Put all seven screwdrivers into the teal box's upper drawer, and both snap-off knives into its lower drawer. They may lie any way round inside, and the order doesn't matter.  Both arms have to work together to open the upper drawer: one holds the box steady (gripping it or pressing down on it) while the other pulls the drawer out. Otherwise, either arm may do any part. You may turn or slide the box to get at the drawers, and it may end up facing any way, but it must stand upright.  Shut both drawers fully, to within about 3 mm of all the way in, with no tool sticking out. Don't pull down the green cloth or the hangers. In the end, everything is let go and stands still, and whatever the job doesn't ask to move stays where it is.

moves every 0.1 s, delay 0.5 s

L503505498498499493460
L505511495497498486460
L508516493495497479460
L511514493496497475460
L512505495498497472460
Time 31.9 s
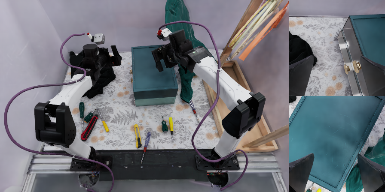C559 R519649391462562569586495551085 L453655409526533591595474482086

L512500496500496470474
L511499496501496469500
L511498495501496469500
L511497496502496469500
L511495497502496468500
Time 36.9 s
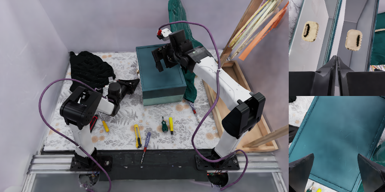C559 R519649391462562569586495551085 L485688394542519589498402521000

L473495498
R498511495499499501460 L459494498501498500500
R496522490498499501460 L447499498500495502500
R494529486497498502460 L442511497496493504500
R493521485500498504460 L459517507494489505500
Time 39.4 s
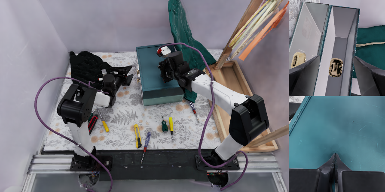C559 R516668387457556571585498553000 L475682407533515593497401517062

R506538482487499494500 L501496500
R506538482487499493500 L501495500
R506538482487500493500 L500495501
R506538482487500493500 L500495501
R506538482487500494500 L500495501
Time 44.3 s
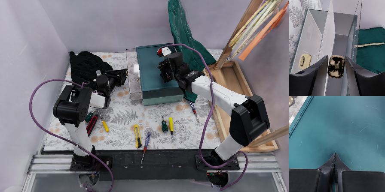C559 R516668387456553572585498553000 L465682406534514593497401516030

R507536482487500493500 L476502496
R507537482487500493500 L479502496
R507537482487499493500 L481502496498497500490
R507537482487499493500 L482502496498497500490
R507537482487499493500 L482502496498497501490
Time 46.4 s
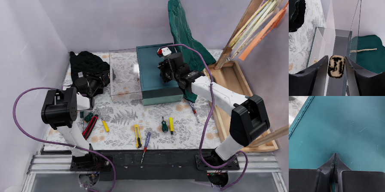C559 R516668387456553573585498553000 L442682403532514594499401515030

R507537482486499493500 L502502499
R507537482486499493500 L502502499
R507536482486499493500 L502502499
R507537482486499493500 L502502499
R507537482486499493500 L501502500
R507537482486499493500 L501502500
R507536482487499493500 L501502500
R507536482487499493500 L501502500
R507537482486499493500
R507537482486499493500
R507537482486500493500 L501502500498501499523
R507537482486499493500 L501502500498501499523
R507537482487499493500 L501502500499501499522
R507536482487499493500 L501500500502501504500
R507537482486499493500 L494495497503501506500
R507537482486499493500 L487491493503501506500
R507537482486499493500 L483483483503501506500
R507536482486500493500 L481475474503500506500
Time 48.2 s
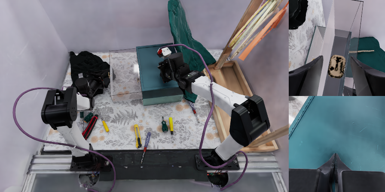C559 R516668387456553573585498553000 L442683403532516594493402519050

R507537482486499493500 L486477468500502512500
R507537482486499493500 L492484466497504518500
R507536482487500493500 L497499469492506523500
R507537482486499493500 L499515470487506526500
R507537482486499493500 L499528469482506527500
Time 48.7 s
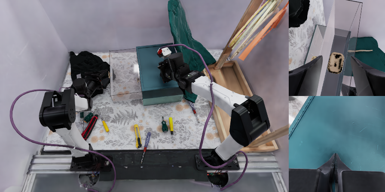C559 R516668387456553573585498553000 L439681400532516593492402520052

R507537482486499493500 L498532468481506528500
R507536482486500493500 L497528466481507529490
R507537482486500493500 L496522465483507529490
R507536482486499493500 L495518463484507530492
R507537482486499493500 L497518460483507530500
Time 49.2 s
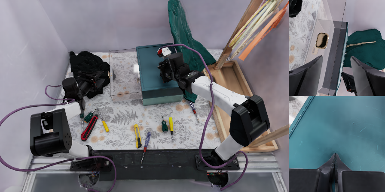C559 R516668387456553573585498553000 L437672389533524591509403522052

R507536482486499493500 L497520459483508530500
R507537482486499493500 L495519459483507530500
R507537482486499493500 L494519458483507530500
R507536482487499493500 L493518458483507530500
R507537482487499493500 L492515458483507530500
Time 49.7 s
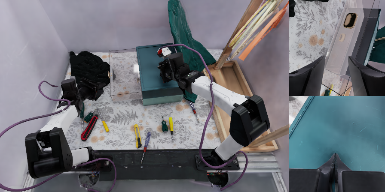C559 R516668387456553573585498553000 L438679374530550581536415539042

R507537482486499493500 L490514459484506530500
R507537482486499493500 L490513458484506530500
R507537482486499493500 L489511458484506531500
R507537482486499493500 L488509459484505531500
R507536482486499493500 L487506462484505530500
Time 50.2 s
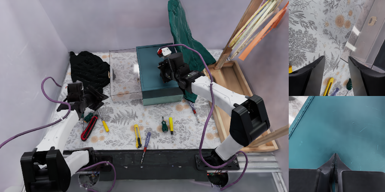C559 R516668387456553573585498553000 L440685358520572567561437549042

R507536482487499493500 L484503473488502524500
R507537482486499493500 L483506481491500521500
R507537482486499493500 L483511487492499518500
R507537482486499493500 L486514490493500517500
R507536482487499493500 L489514490493501515500
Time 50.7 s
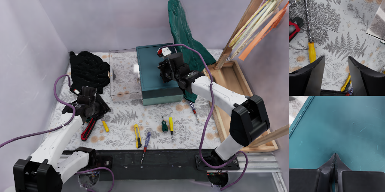C559 R516668387456553573585498553000 L443691342504586551580467550042

R507536482487499493500 L488514491494500514500
R507536482486499493500 L487513491495500513500
R507537482486499493500 L487513493495500511500
R507537482486499493500 L487513495496500510500
R507537482486499493500 L487513497497500509500
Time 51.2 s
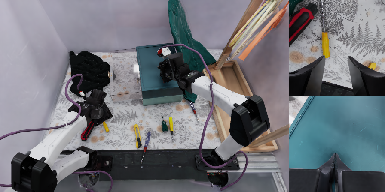C559 R516668387456553573585498553000 L442694335491590542586486549042

R507536482486499493500 L488514498498500508500
R507537482486499493500 L490510501499501507500
R507536482486499493500 L491507503500501507500
R507537482486499493500 L491504504500501506500
R507536482486499493500 L491503503500501507500
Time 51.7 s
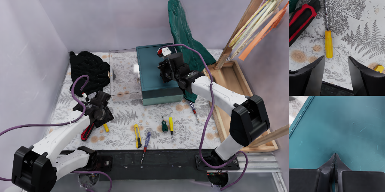C559 R516668387456553573585498553000 L442697333486591538586493550042

R507536482487499493500 L490503502500501507500
R507536482486499493500 L491503501499501507500
R507537482486499493500 L491503501499501506500
R507536482486499493500 L494502501500501504500
R507537482486499493500 L496500501
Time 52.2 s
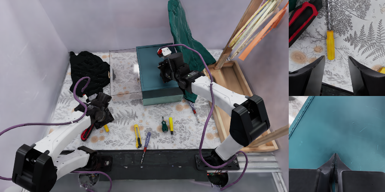C559 R516668387456553573585498553000 L441699333485592537586494550042

R507537482486499493500
R507536482486499493500
R507537482486499493500
R507537482486499493500
R507536482486499493500 L499507500
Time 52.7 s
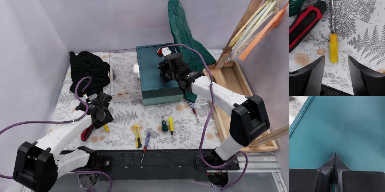C559 R516668387456553573585498553000 L439700333480591537587498550042

R507536482487499493500 L497516501
R507537482486499493500 L496522501500499500500
R507537482486499493500 L497523504
R507537482486499493500 L500521506
R507537482486499493500 L500519507
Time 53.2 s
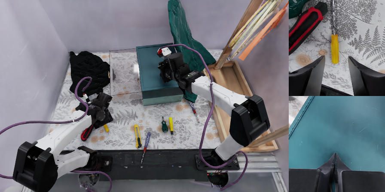C559 R516668387456553573585498553000 L439700333480591537587499549042

R507537482486499493500 L500515507
R507537482486499493500 L500513507
R507536482487499493500 L501509506
R507537482486499493500 L500510502
R507537482486499493500 L500510499498499499460
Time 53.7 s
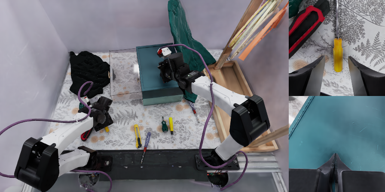C559 R516668387456553573585498553000 L437708332479591536587501549042

R507536482486499493500 L500510498498499499460
R507537482486499493500 L501510497497499498472
R507536482486499493500 L501510496497498498484
R507537482486499493500 L501510496497498498484
R507537482486499493500 L501509496497498498484
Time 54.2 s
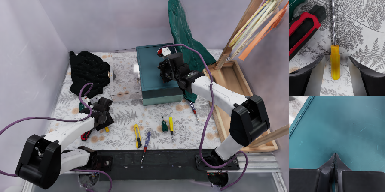C559 R516668387456553573585498553000 L437710335479589540587499549035

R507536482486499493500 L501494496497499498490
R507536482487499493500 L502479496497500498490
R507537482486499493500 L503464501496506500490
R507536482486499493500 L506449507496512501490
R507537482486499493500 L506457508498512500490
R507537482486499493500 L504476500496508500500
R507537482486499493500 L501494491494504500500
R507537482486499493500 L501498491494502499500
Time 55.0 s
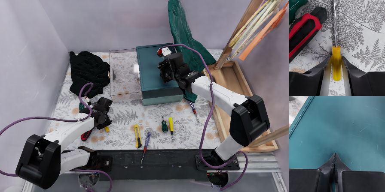C559 R516668387456553573585498553000 L437709335478589539588500548017

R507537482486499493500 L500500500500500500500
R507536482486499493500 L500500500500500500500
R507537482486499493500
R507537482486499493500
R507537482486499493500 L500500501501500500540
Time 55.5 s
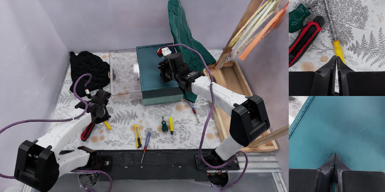C559 R516668387456553573585498553000 L438698338480589541592502540000

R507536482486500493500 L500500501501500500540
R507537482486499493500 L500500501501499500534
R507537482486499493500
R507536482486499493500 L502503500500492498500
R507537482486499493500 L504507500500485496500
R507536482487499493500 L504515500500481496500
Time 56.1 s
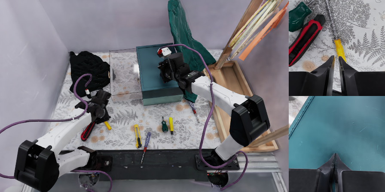C559 R516668387456553573585498553000 L437699337480589540592503540022

R507536482487499493500 L504522499499479496500
R507537482486499493500 L503526500500484497500
R507537482486499493500 L501527501500488498500
R507537482486499493500 L500523503502493498500
R507537482486499493500 L500520505502495499500
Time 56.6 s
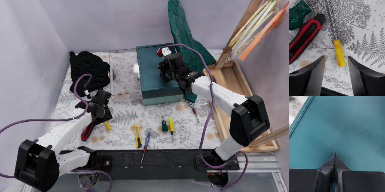C559 R516668387456553573585498553000 L438699337479590539589501545041

R507536482487499493500 L500516505502497499500
R507537482486499493500 L500513505502497499500
R507537482486499493500 L500510504
R507537482486499493500 L499507502
R507537482486499493500 L499507501500498500460
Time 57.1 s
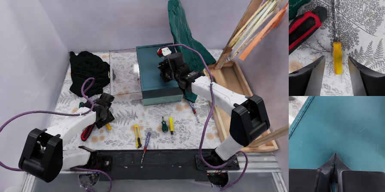C559 R516668387456553573585498553000 L438708336476591534582500557041

R507536482486500493500 L499508500499498500460
R507536482486499493500 L499508499499498500473
R507537482486499493500 L500508498499498499484
R507537482486499493500 L500508498499498499484
R507536482487499493500 L500508498498498499484
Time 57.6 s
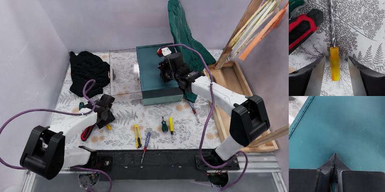C559 R516668387456553573585498553000 L439711338476590536582498558034

R507537482486499493500 L500492498
R507537482486499493500 L500477499
R507537482486499493500 L500461504499496499490
R507537482486499493500 L501446512501494498490
R507537482486499493500 L501458510501494498490
R507537482486499493500 L498477500498495499490
R507537482486499493500 L496494491495496500490
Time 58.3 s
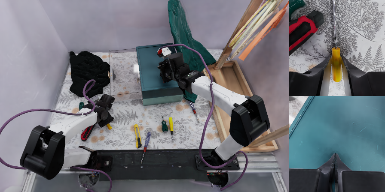C559 R516668387456553573585498553000 L438710338475590536582499558017

R507537482486499493500 L496498491495497500490
R507536482487499493500 L498497496497497500490
R507536482486499493500 L499496498
R507537482486499493500 L501496500
R507537482486499493500 L501497502
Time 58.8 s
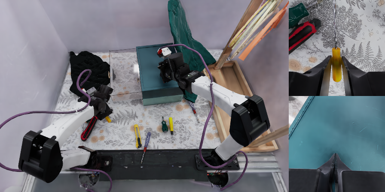C559 R516668387456553573585498553000 L439697342476589538580496560017

R507536482486499493500 L501499501
R507537482486499493500
R507537482486499493500
R507536482486499493500
R507537482486499493500
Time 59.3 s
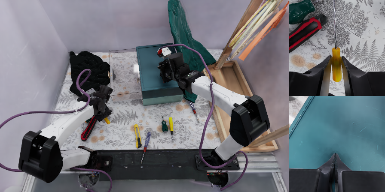C559 R516668387456553573585499553000 L439697340474590535578498562017

R507537482486499493500 L501489505501499499490
R507536482486499493500 L501479509501498499490
R507536482486499493500 L502464515502497498490
R507536482486499493500 L502456517501496498490
R507537482487499493500 L502452516499499497490
R507537482486499493500 L502451516498502496490
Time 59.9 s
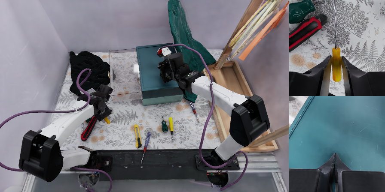C559 R516668387456553573585499553000 L439696340474590534578498563017

R507537482486499493500 L502453515496510494490
R507537482486499493500 L504455515495516493490
R507537482486499493500 L509462517495523495490
R507537482486499493500 L514469520496527497490
R507537482486499493500 L519480523498528502490
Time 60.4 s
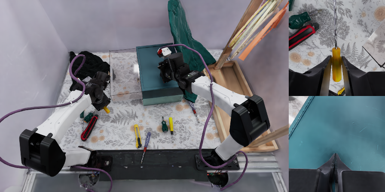C559 R516668387456553573585499553000 L440680350476589539575492566017

R507537482486499493500 L521487527500528505490
R507537482486499493500 L523493530502526510490
R507536482486499493500 L526496533504525513490
R507537482486499493500 L528500535507524516490
R507537482486499493500 L525501539509522519490
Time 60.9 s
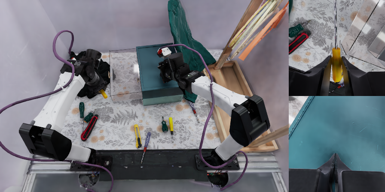C559 R516668387456553573585499553000 L442662361488590542583486553017

R507537482486499493500 L522504542510519521490
R507537482486499493500 L522506544510518523490
R507536482487499493500 L518516531504512523490
R507536482487499493500 L513525518498507523490
R507537482486499493500 L506530505495501519490
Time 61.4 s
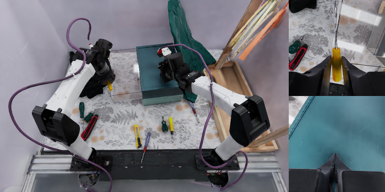C559 R516668387456553573585499553000 L451661372491589545596496528017

R507537482486499493500 L499530496494498515490
R507537482486499493500 L494525491494496511490
R507536482486499493500 L494521490495495509490
R507536482486499493500 L495521489495496508490
R507537482486499493500 L496523490495498507490
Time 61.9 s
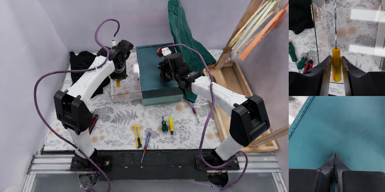C559 R516668387456553573585499553000 L460669382479585548598519510017

R507536482486499493500 L497522491497499506490
R507536482486499493500 L497519493498500505490
R507537482486499493500 L498517496499500504490
R507536482486499493500 L500515499
R507537482486499493500 L500516500
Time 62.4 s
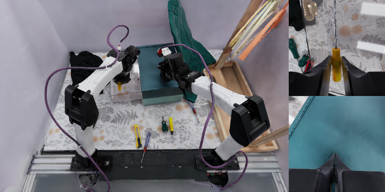C559 R516668387456553573585499553000 L460676381469586542595528512017

R507537482486499493500 L500516499
R507536482486499493500 L500513499
R507536482487499493500 L501509500
R507536482486499493500 L501507500
R507537482486499493500 L500507499
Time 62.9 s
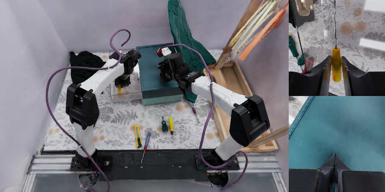C559 R516668387456553573585499553000 L459681379467586538594531512017

R507536482486499493500 L500507499
R507537482486499493500 L500507499
R507537482486499493500 L500506499
R507537482486499493500 L500503500
R507537482486499493500
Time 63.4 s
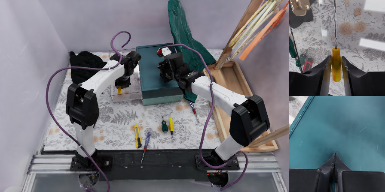C559 R516668387456553573585499553000 L459683379467586538594531512017

R507536482486499493500
R507537482486499493500
R507536482486499493500
R507537482486499493500
R507536482486499493500 L500501499500500500514
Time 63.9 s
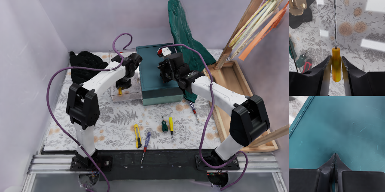C559 R516668387456553573585499553000 L459684379465585539594533511017

R507537482486499493500 L500501499500500500514
R507537482486499493500 L500500499500500500513
R507537482486499493500
R507536482486499493500 L500487500
R507537482486499493500 L500476500
R507537482486499493500 L500459499499501499500
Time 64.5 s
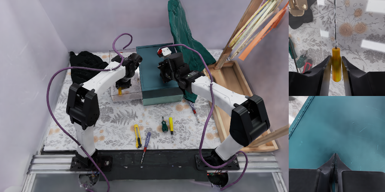C559 R516668387456553573585499553000 L459685379465585539594533512023

R507536482486499493500 L499443498499501498500
R507536482487499493500 L496440494497501498500
R507536482486499493500 L492444488493500498500
R507536482486499493500 L478467480496498497500
R507537482486499493500 L464488475499495495500
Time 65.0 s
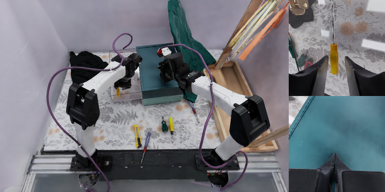C559 R516668387456553573585499553000 L459683379465585539594533512030

R507537482486499493500 L455502470502493494500
R507537482486499493500 L456494478511493490524
R507537482486499493500 L463487489519495487524
R507537482486499493500 L468490494520497487517
R507537482486499493500 L469497497519500489500
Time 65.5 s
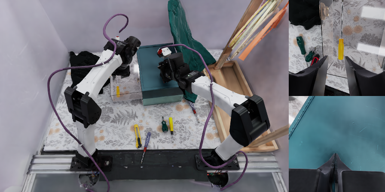C559 R516668387456553573585499553000 L458663380467584542594530514030

R507537482486499493500 L470503500517502490500
R507536482486499493500 L472507501516504491500
R507537482486499493500 L472509502516506492500
R507537482486499493500 L473509503516508493500
R507537482486499493500 L475509503516510494500
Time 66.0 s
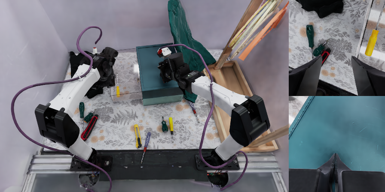C559 R516668387456553573585499553000 L439666368467583545593522528054

R507537482486499493500 L475510505516511495500
R507537482486499493500 L475511505516513496500
R507536482486499493500 L476511506516514496500
R507537482486499493500 L476511507516514497500
R507537482486499493500 L476510508517515498500
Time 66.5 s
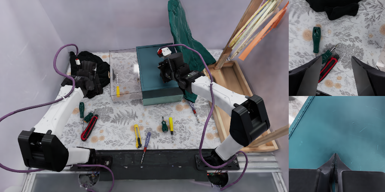C559 R516668387456553573585499553000 L424674362471579554594512532054

R507537482486499493500 L477509508517516498500
R507537482486499493500 L483510511515515499500
R507536482487499493500 L490508516514514500500
R507537482486499493500 L497506520513514501500
R507537482486499493500 L499505519512512501500
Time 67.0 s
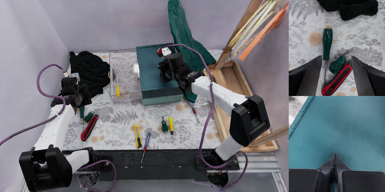C559 R516668387456553573585499553000 L410684357477575562595505530054

R507537482486499493500 L497503517510509500500
R507537482486499493500 L497500515510508501500
R507537482486499493500 L498496515509507501500
R507537482486499493500 L500496513508507501500
R507537482486499493500 L501497513507506500500
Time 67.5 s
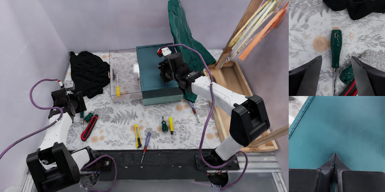C559 R516668387456553573585499553000 L403694356483570569597500524054

R507536482486499493500 L502499512506506500500
R507536482486499493500 L502502511506505500500
R507536482487499493500 L502500510506505500500
R507537482486499493500 L502496510506505500500
R507537482486499493500 L502492511506505500500
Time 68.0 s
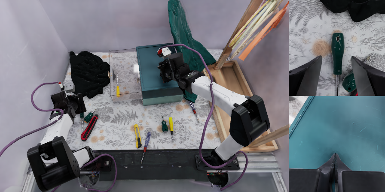C559 R516668387456553573585499553000 L401697357485567572598500521054

R507537482486499493500 L502491510506505500500
R507536482487499493500 L502492510506505500500
R507537482486499493500 L502492509505505500500
R507537482486499493500 L502493508505505500500
R507537482486499493500 L501495505503503500500
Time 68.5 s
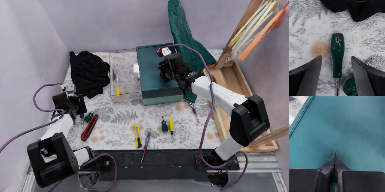C559 R516668387456553573585499553000 L401700358485567572598500521054

R507537482486499493500 L501496503
R507537482486499493500 L501498501
R507536482486499493500
R507537482486499493500
R507537482486499493500
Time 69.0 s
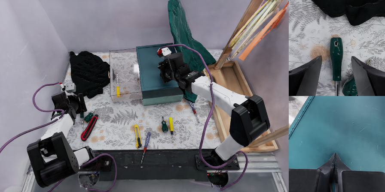C559 R516668387456553573585499553000 L401698360487564575598499518054

R507537482486499493500 L499508501
R507536482486499493500 L498518502499497500500
R507537482486499493500 L498525503499497500500
R507537482486499493500 L498529501498496500500
R507537482486499493500 L497523502500496501500
R507537482486499493500 L496516505502496502500
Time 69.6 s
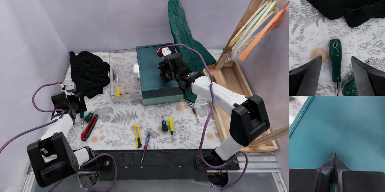C559 R516668387456553573585499553000 L402698360489563576599498516054

R507537482486499493500 L497512506502497501500
R507537482486499493500 L497510505502497501500
R507537482486499493500 L498506503501497501500
R507537482486499493500 L499505501
R507537482486499493500 L500504499500497500460
